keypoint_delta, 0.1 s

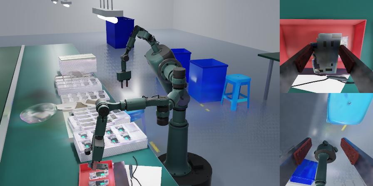R -147 828 2456, 3 100 -8, 70 4 72, 55. L -216 755 1080, -20 98 -3, -17 0 99, 47. Base. Head 11 62. Camera 871, 0 34 94, 100 0 0

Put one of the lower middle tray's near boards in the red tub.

R500500500503500503497500497 L499512501505499457490499543
